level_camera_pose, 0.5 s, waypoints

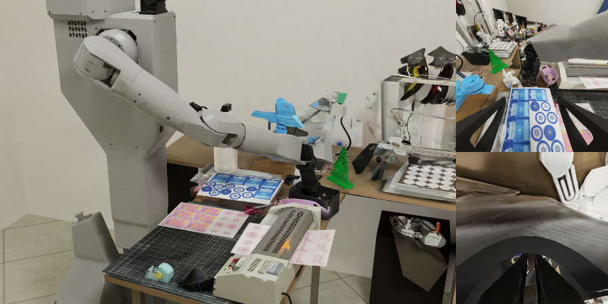R 336 902 1907, 24 97 2, 57 -16 81, 11. L 40 669 2002, 86 37 -34, -36 -1 -93, 89. Camera 933, 0 34 94, 100 0 0
R584725727524597502557484581011 L510667750586537466464499407089

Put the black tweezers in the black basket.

R584725727524597502557484581000
